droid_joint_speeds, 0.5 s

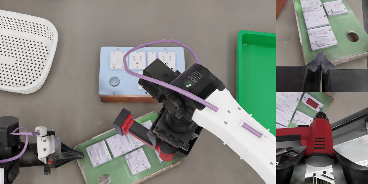R joints 44 98 97 -90 1 75, 189 -79 192, -4 -2 -100, -51 -86 3, 44. L joints -3 77 14 15 73 45, 200 139 62, 15 -96 -22, -99 -16 3, 0. Camera -4 0 962, 39 -1 -92, 1 -100 2

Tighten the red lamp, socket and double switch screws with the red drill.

[0.03, -0.12, 0.03, -0.03, 0.01, -0.63, 1.00, 0.00, 0.00, 0.00, -0.01, 0.00, 0.01, 1.00]
